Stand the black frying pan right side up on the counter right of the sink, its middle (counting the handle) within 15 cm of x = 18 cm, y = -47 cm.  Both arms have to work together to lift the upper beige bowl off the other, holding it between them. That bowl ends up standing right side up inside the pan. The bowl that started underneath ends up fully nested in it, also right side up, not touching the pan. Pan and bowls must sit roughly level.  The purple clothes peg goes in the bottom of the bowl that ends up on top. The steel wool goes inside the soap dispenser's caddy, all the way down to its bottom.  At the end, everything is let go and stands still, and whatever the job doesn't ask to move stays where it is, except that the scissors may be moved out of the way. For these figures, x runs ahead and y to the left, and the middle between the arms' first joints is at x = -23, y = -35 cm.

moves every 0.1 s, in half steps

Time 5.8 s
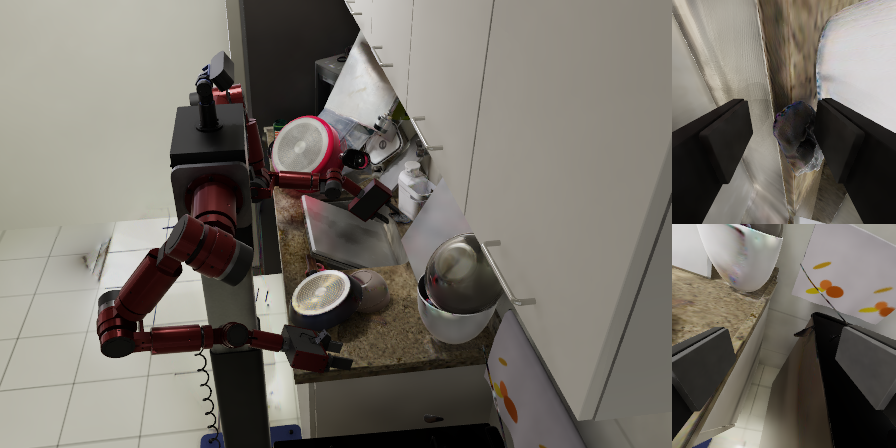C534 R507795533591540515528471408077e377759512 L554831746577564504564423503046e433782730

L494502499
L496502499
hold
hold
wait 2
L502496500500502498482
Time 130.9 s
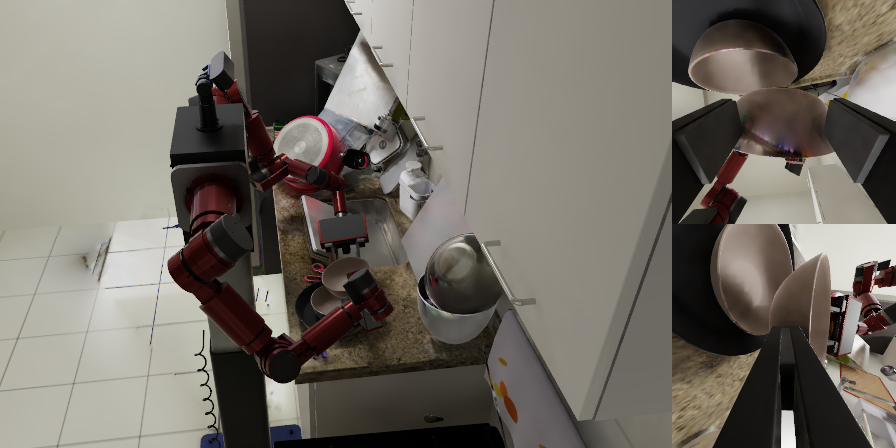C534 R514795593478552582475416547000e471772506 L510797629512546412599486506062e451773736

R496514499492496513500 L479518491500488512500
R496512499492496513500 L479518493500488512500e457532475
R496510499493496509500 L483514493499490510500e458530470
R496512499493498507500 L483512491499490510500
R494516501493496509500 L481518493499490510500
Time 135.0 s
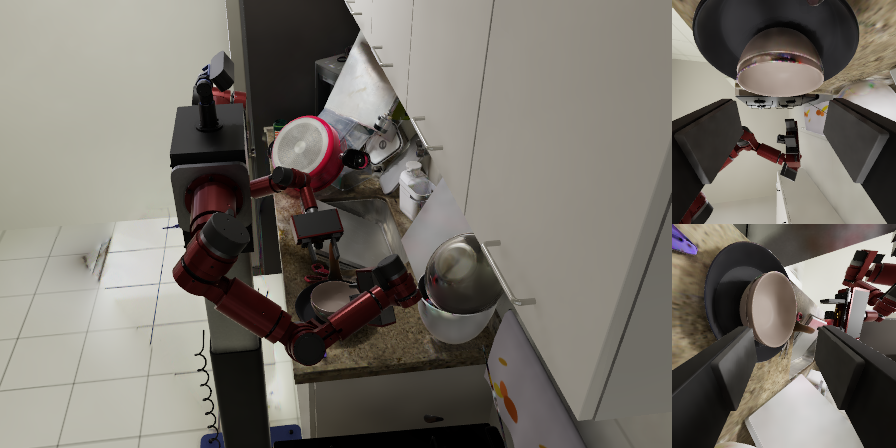C534 R515788584458557570479419554045e485763510 L495795633528548417595502533061e418786716

L541504549506500503500e539496522
L576494588506500503500e571488541
L600470616e589478554
L603442621499498496500e591470554
L588428604497498493500e578468546
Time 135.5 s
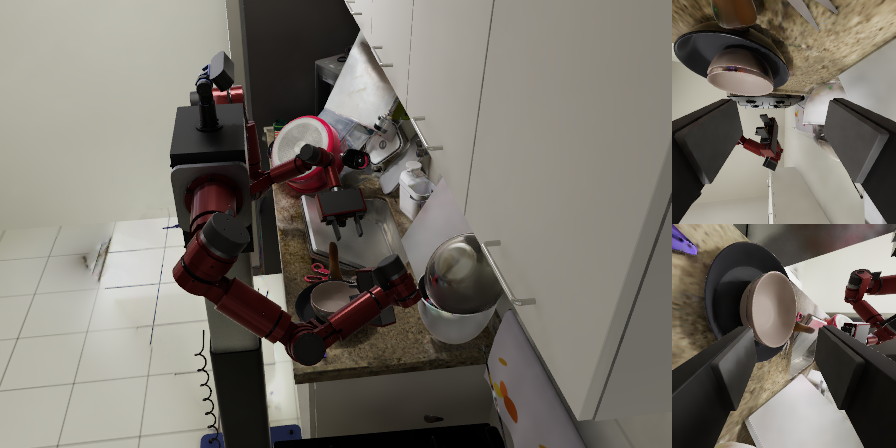C534 R515788584458557570479418554045e485763510 L514787658527549417595502532061e434782725

L555444567497498495500e550476528
L524474528e521490511
L505494505
hold
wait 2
R496508499497496495500e500500500
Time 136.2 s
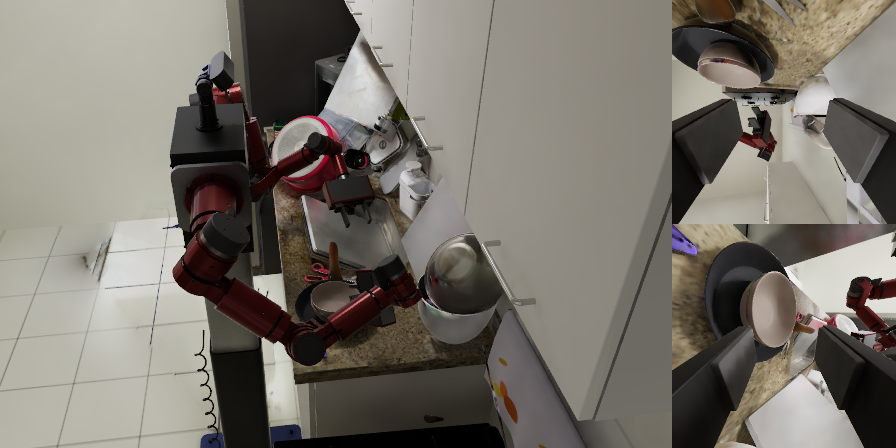C534 R514788584457558569478419554045e485763510 L519782664528548417594501533061e440779728

R481530491488486484500e496504501
R465554479478472470500e492508501
R454572469469458461500e488508500
R449578462464446454500e486510502
R448572458465438450500e482514501
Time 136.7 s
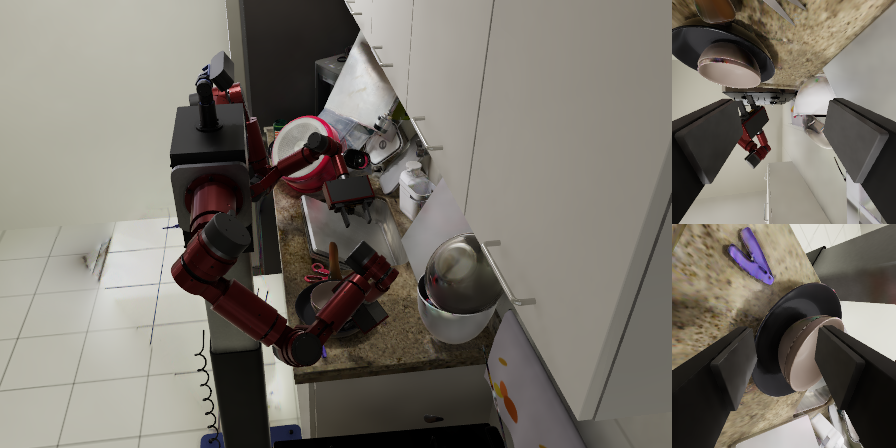C534 R504805576463586536434449555045e482765510 L519782664528548417594501533061e440779728

R449560460469432449500e480516501
R452546467475428452500e478516501
R455530477480430457500e480516501
R457516490485438463500e482514501
R462506496490448470500e483512504
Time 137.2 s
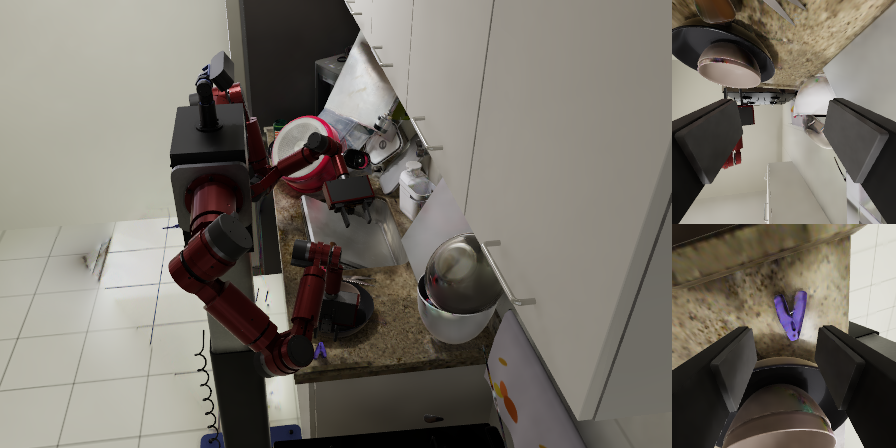C534 R493813570492600502401492507045e477769510 L519782663528548417594501533061e440779728

R469500502495460479500e486510502
R481498503498476488500e492506501
R492500501499492496500e498502500
hold
hold
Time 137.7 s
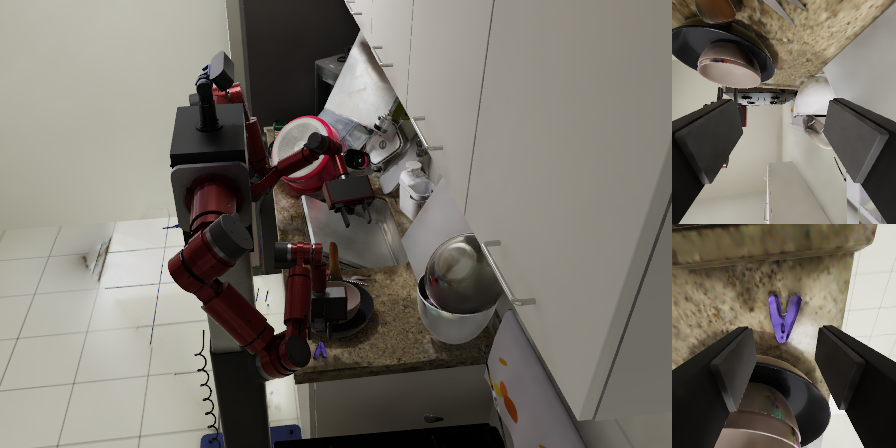C534 R490813570500600500400500493045e475770511 L519782663528548417594501533061e440779728

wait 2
R502512500500502500500
R504524503500506500500
R502528500500506500500
R500528500500506500500
R500528500500506500500e477516505
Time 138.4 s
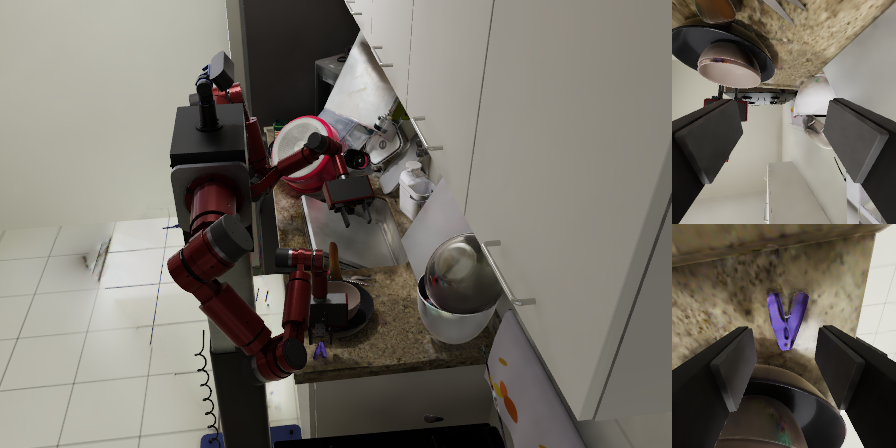C534 R491819570500600500400500497045e473771510 L519782663528548417594501533061e440779728

R500526502500506500500e477516507
R495526503
R498526500
R500528498
R500518500
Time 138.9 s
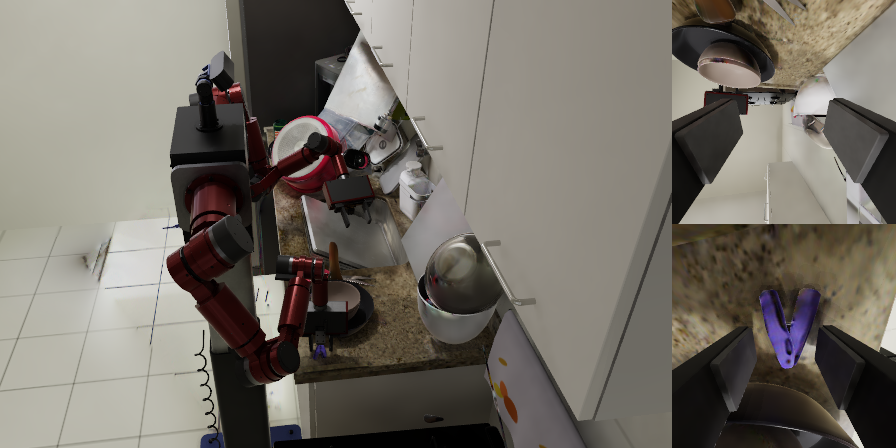C534 R491826571500600500400500500045e469773510 L519782663528548417594501533061e440779728

R498514500
R498514500e485510506
R498510498500502502479e487508506
R498504502500502502479
R500500502500500500492
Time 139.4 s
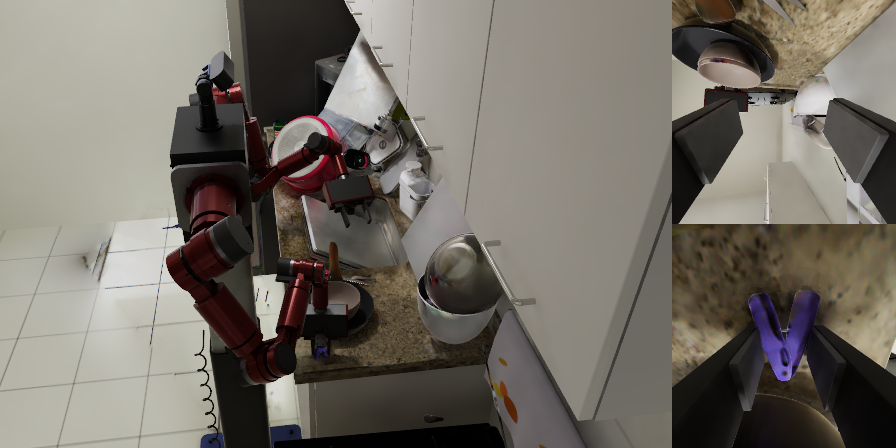C534 R491828570500600500400500500032e467774510 L519782663528548417594501533061e440779728

R500500502500500500492
R500500500500500500492
R500488500
R500476500
R502484502
R502482502
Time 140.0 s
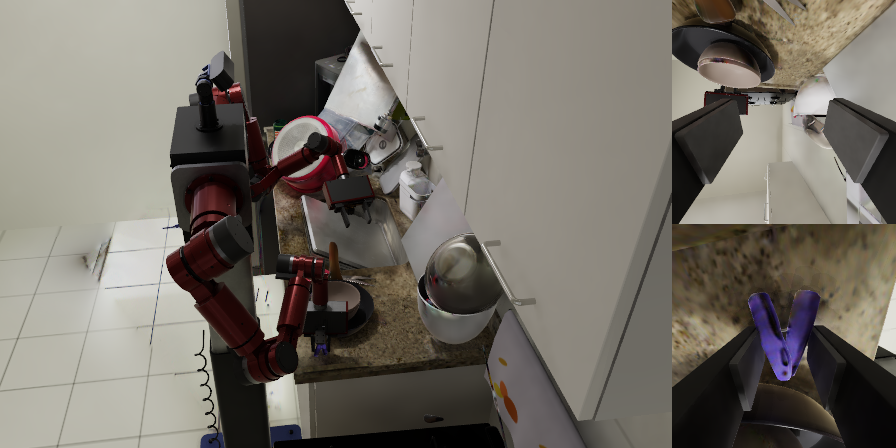C534 R491825570500600500400500500032e468774511 L519782663528548417594501533061e440779728

R500474502
R501472504
R502472502e500504516
R502472502e499506518
R499476506
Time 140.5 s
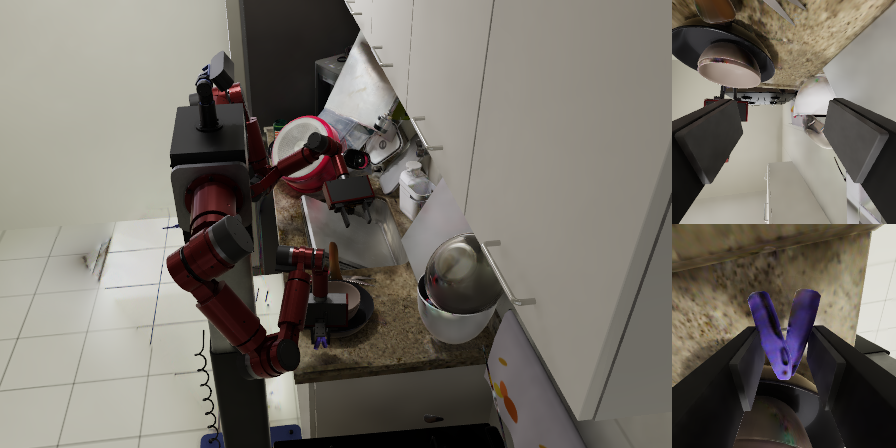C534 R491818570500600500400500500032e469774514 L519782663528548417594501533061e440779728

R503476505500500502490
R505474505499500504490
R507472507
R507470507502500502490
R507470507501500504490e508500527
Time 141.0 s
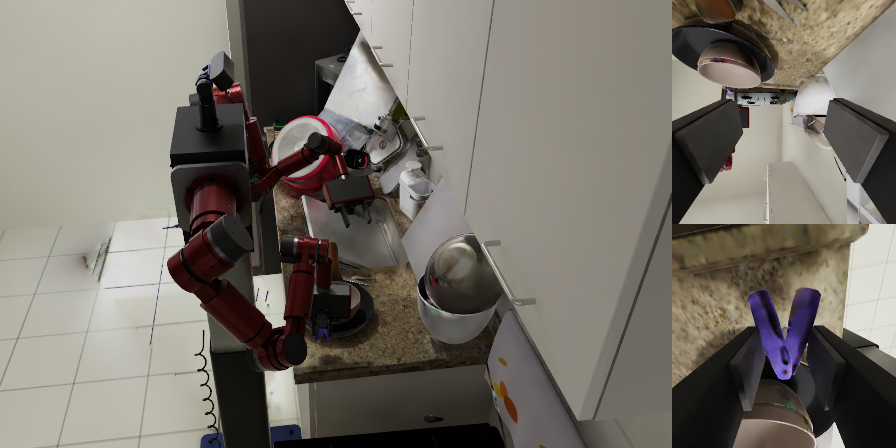C534 R492811571496600499400496500032e473773518 L519782663528548417594501533061e440779728

R507476507e506502527
R504478511499500504490
R509476507499500506490
R511472510499500504490
R509472509499500504490
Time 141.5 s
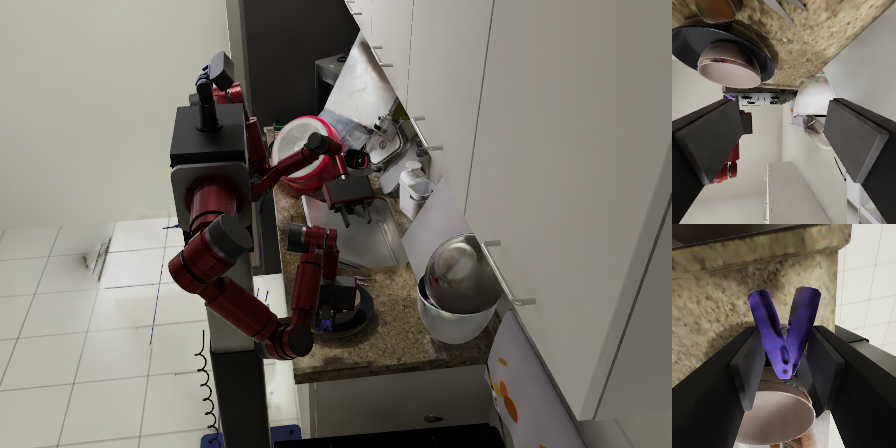C534 R494804573492600498400492501032e477772524 L519782663528548417594501533061e440779728

R509472509501498506490
R509476507
R505488505
R502498502
hold
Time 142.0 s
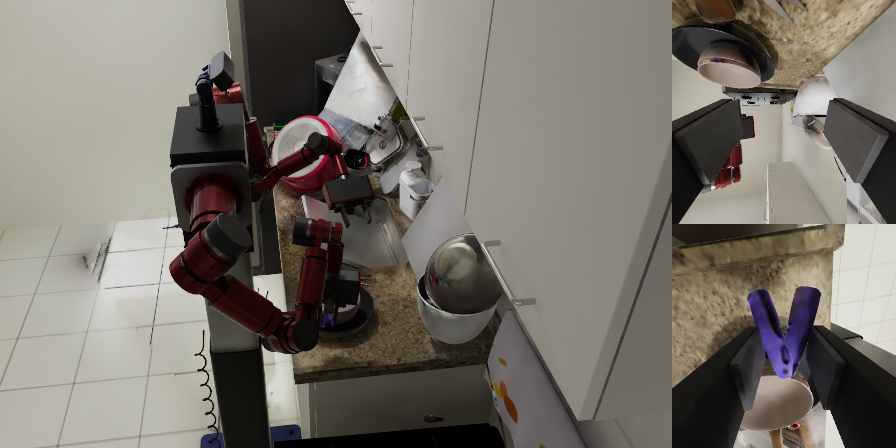C534 R495801574490599499401490500032e480769528 L519782663528548417594501533061e440779728

hold
R505500523e506496517
R513504577500500498490e518484553
R521504631503500492490e525470591
R524500653502500486490e522460608
R520496638500498486490e515458601
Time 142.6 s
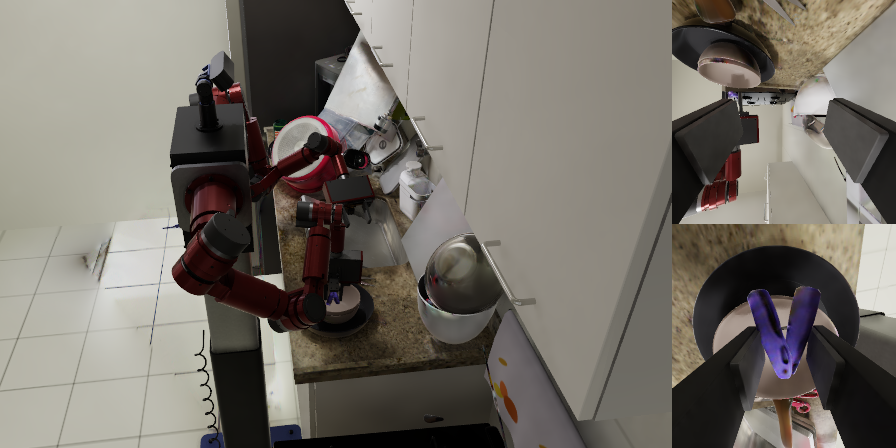C534 R499802601496600500400496501032e484764544 L519782663528548417594501533061e440779728

R511494591500498488490e508468568
R503496537e502486527
R501500508
hold
hold
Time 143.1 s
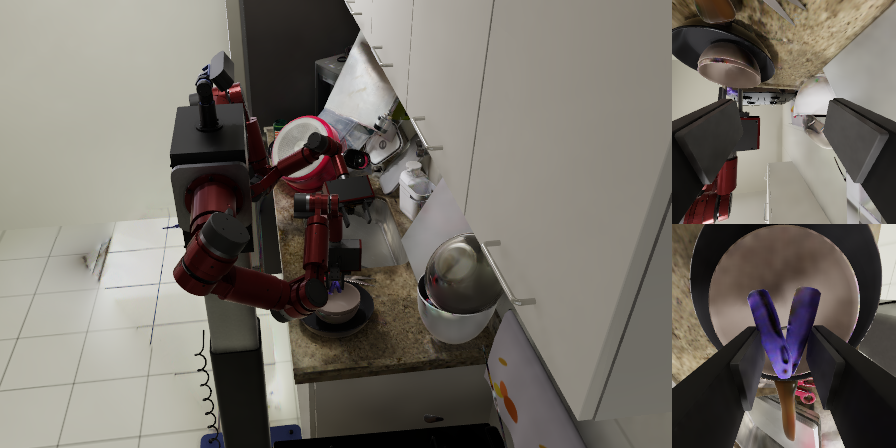C534 R500801609500600500400500500032e485760551 L519782663528548417594501533061e440779728

hold
R500510500
R500522500
R500530498
R500530498
R498528498
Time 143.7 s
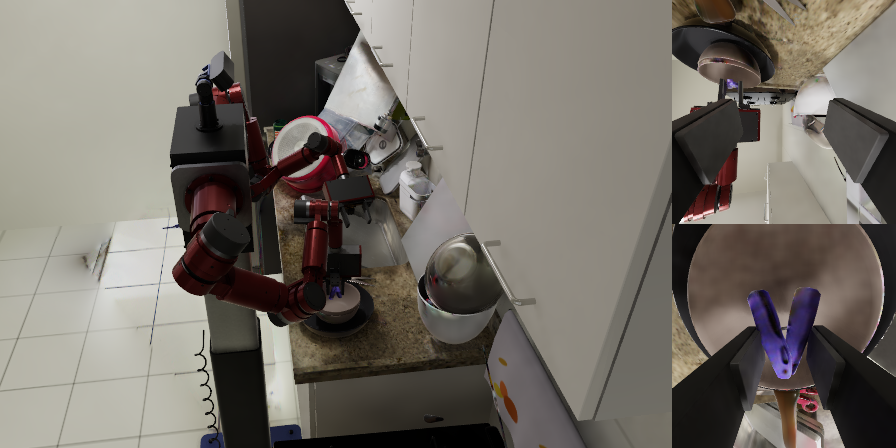C534 R500807609500600500400500500032e483762550 L519782663528548417594501533061e440779728

R498528498
R500522498
R500522498
R500528498
R498530498
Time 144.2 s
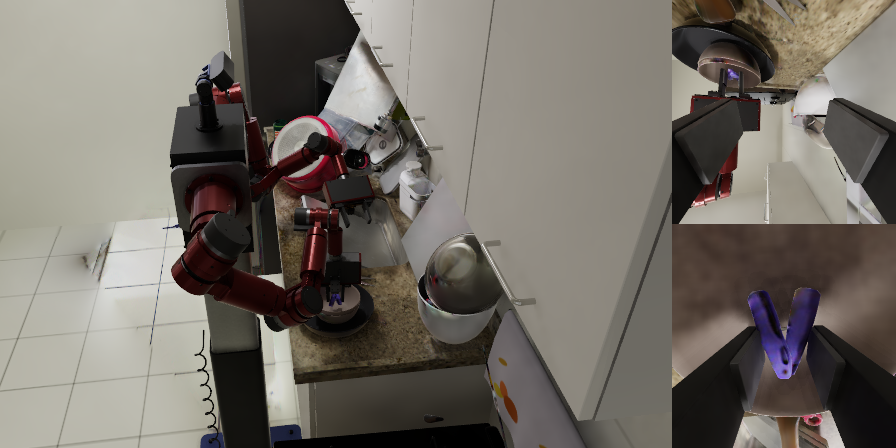C534 R501814609500600500400500500032e481764548 L519782663528548417594501533061e440779728

R498528498
R500528498
R500520498
R498516498
R500518500
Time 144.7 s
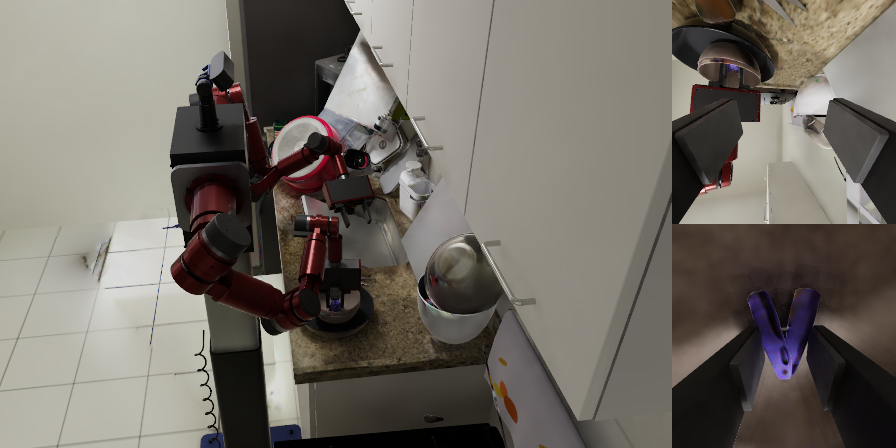C534 R500820609500600500400500500032e480766547 L519782663528548417594501533061e440779728

R500510500500500502514
R500502498500500502511
hold
hold
hold
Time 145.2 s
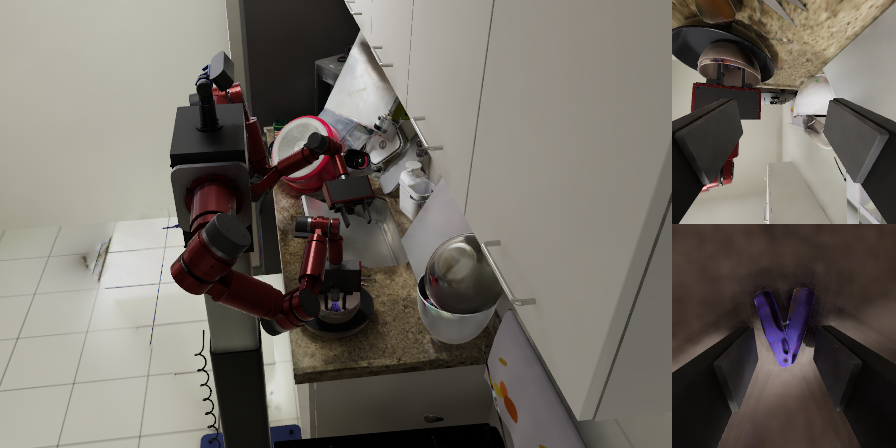C534 R500821609500600500400500500043e480766547 L519782663528548417594501533061e440779728

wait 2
R500488500
R500476500
R500472502
R500472502
R500472502
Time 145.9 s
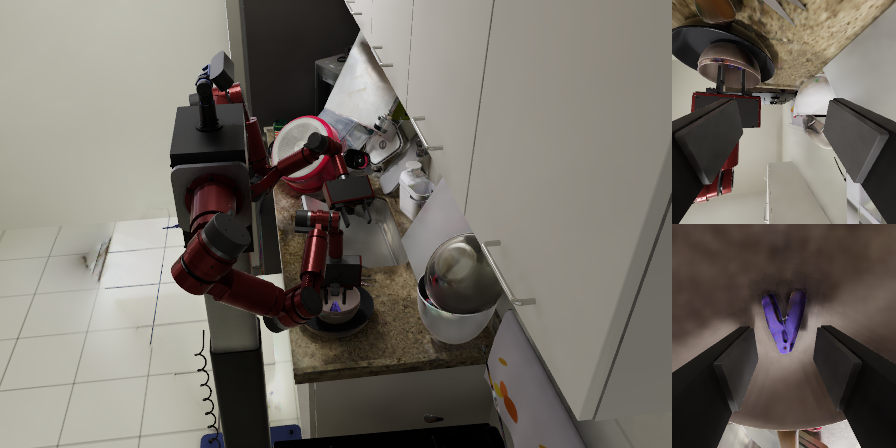C534 R500815609499600500400499500043e481764548 L519782663528548417594501533061e440779728

R500472502
R500472502
R502472502500500498535
R502472500500500498535
R502472498500500500519
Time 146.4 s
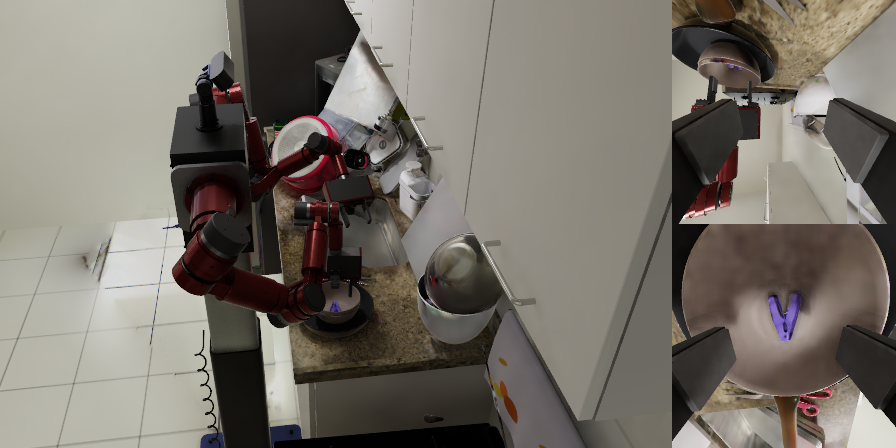C534 R501807608500600499400500500078e483762550 L519782663528548417594501533061e440779728

R502472500
R502472500
R502472500
R502474500
R502474498
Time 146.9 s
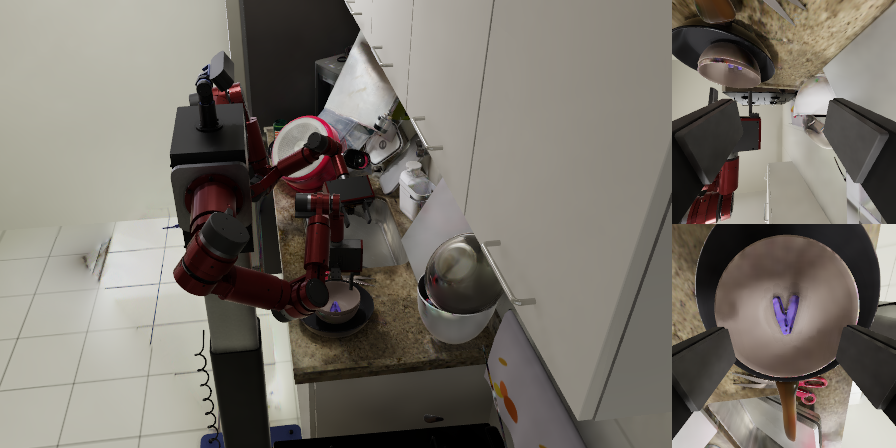C534 R501800608500600499400500500078e485760551 L519782663528548417594501533061e440779728

R503472494
R505472495
R505472497
R505472497
R505472495e499498510
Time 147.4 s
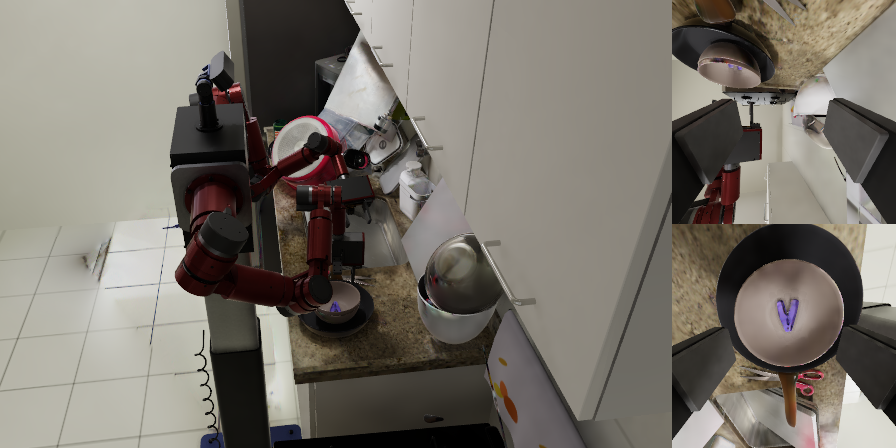C534 R502793606500600499400500500078e487757552 L519782663528548417594501533061e440779728

R505474495e496500512
R502476498
R505474497
R505472495
R505472495
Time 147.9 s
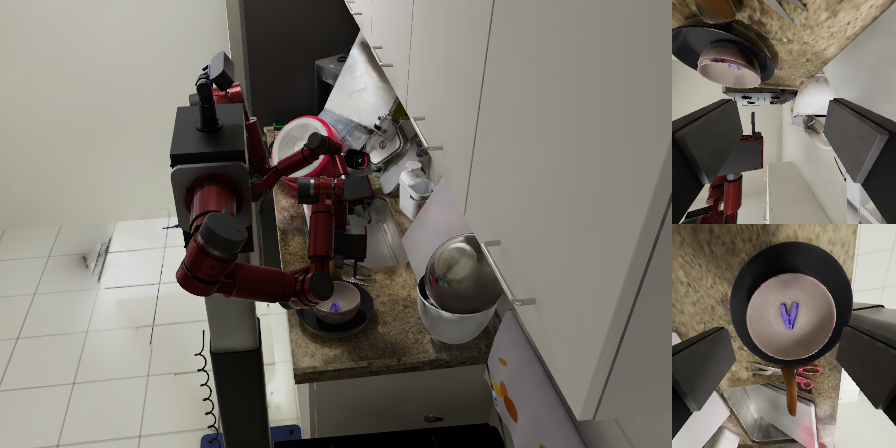C534 R503786604500600499400500500078e488755554 L519782663528548417594501533061e440779728

R505472497
R505472497e498496514
R505474495e496498514
R498488500
hold
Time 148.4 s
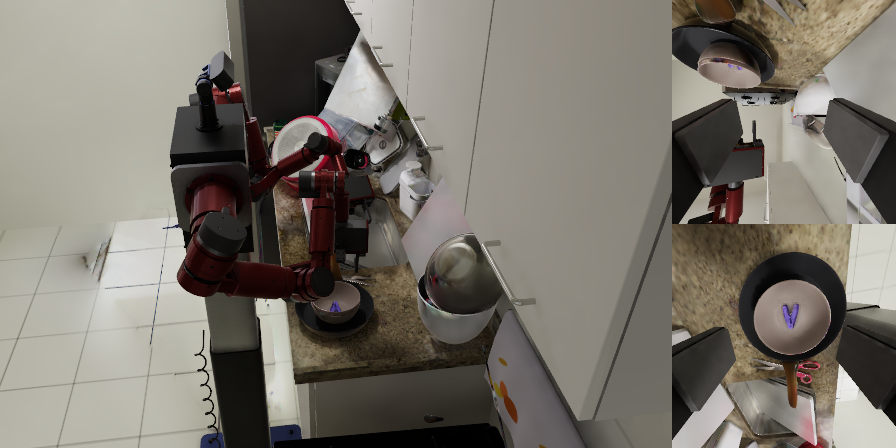C534 R504781603500600500400500500078e489754556 L519782663528548417594501533061e440779728

hold
hold
hold
hold
hold
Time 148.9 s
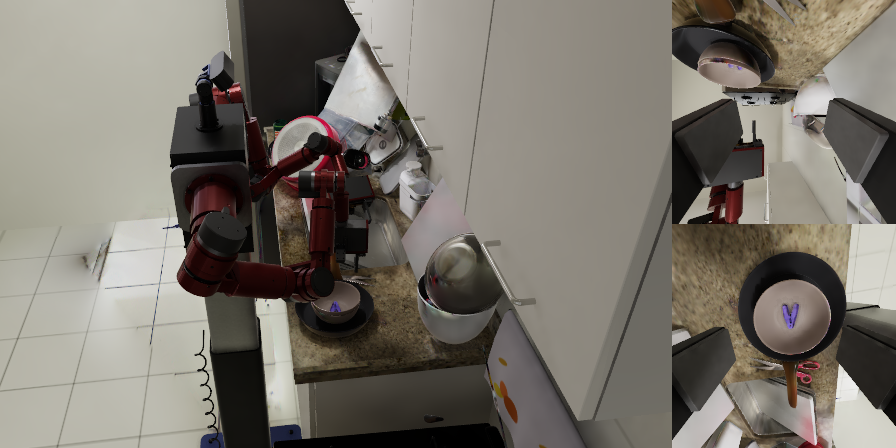C534 R504781603500600500400500500078e489754556 L519782663528548417594501533061e440779728

hold
hold
hold
hold
hold
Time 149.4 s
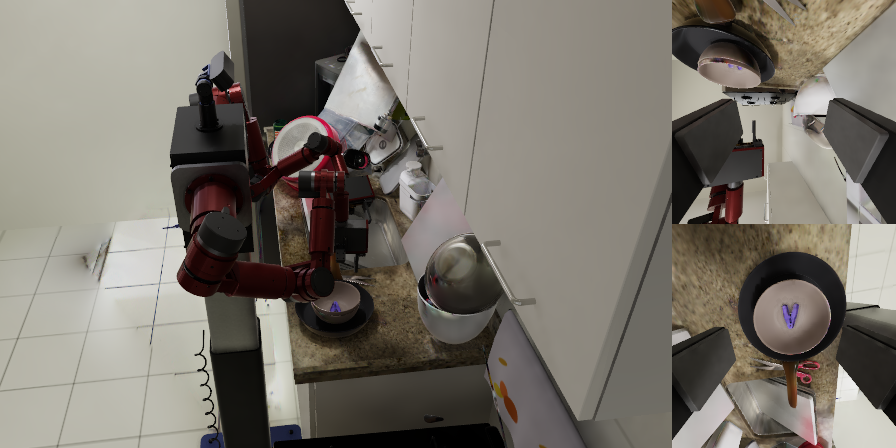C534 R504781603500600500400500500078e489754556 L519782663528548417594501533061e440779728

hold
hold
hold
hold
hold
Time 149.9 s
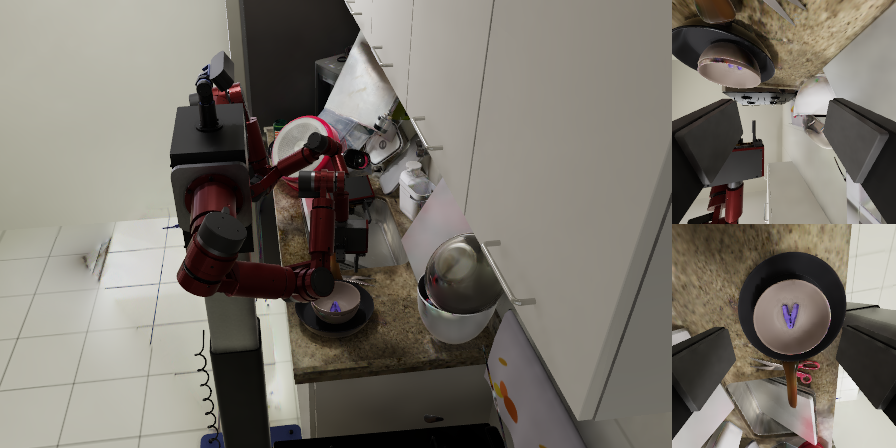C534 R504781603500600500400500500078e489754556 L519782663528548417594501533061e440779728

done
